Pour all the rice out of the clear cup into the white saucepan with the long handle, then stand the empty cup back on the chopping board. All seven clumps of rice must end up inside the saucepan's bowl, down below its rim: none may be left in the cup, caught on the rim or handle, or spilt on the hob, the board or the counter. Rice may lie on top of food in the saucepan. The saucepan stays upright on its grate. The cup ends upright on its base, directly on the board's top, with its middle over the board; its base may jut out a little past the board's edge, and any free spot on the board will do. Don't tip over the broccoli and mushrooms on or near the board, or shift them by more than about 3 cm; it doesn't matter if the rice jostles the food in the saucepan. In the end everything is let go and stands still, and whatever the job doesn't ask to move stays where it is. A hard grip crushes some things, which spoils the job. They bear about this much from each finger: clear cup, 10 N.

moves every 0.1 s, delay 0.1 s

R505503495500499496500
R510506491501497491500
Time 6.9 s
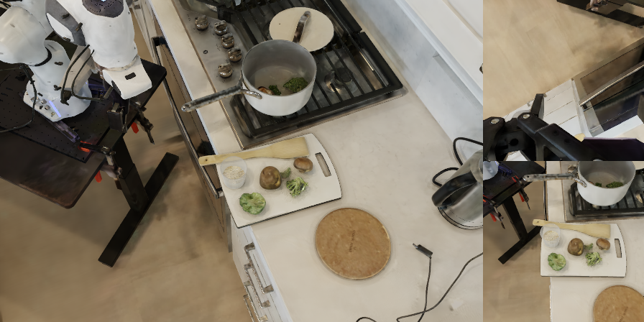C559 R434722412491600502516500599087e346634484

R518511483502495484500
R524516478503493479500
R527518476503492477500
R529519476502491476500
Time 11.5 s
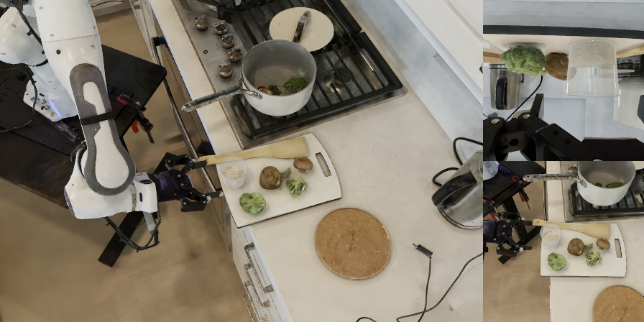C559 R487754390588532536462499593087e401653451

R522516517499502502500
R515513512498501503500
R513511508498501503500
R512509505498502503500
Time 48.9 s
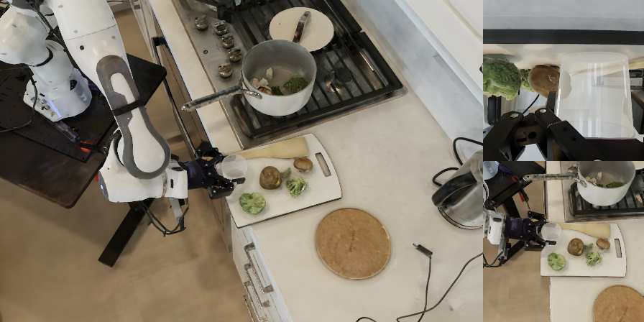C559 R501759398588535534465498594065e403653454

R501502499
hold
hold
hold
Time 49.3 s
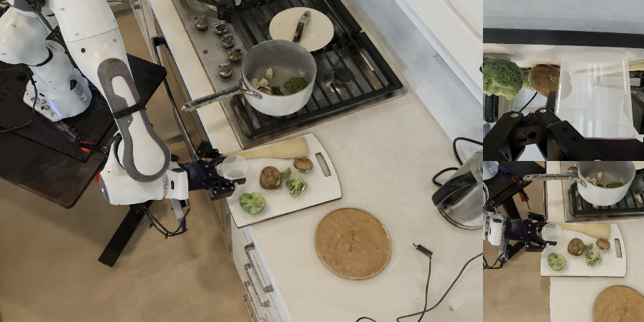C559 R501759398588534534464500593065e404654453

hold
hold
R499501501500500501522
R499501501500500501522
R499501501500500501520
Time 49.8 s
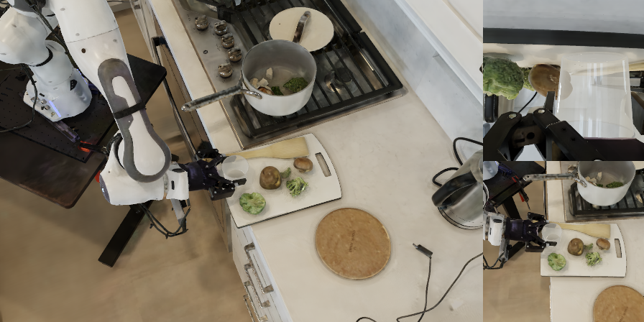C559 R501759398588534534464500593076e404654453

R499500500500500500511
hold
hold
hold
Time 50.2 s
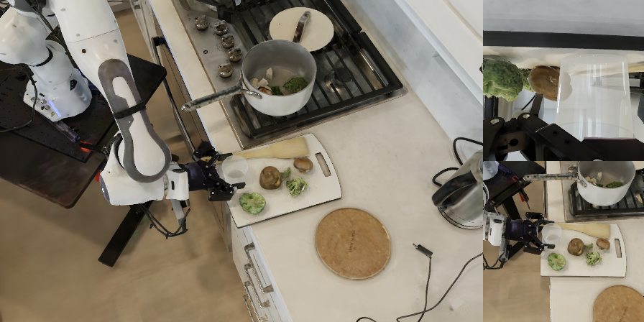C559 R501759398588534534464500593087e404654453

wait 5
R490495498
R480490494
R466481489
R454473487
R449461488
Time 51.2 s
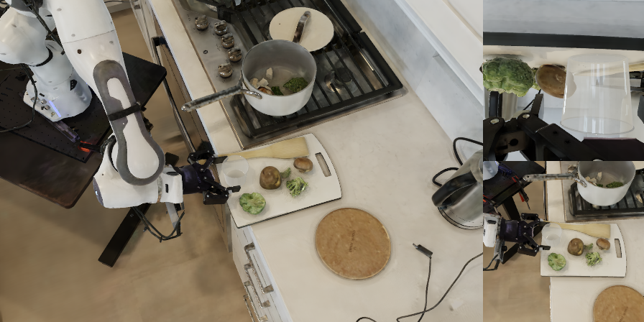C559 R496758394587535534464501593087e401653452

R449452489
R463461497
R478473504
R490486510503499501500
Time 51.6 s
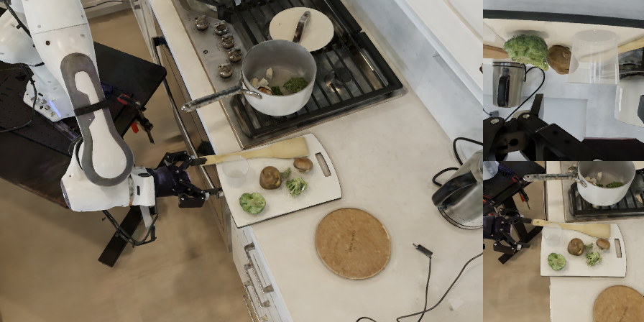C559 R484747388588534533464503593087e394648453

R496496512503499502500
R497499511503499502500
R498498508
R499497505
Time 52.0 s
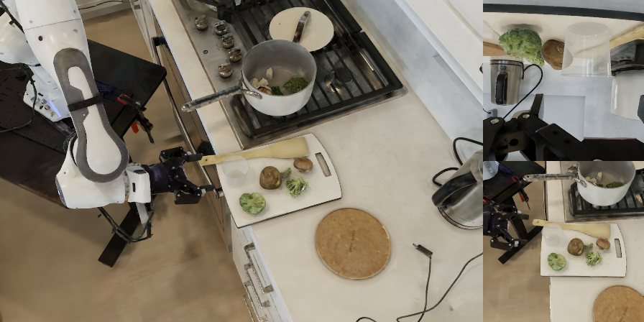C559 R483747390587534535463500593087e392647453

R499496501
R499497499
R499499498
R500501497
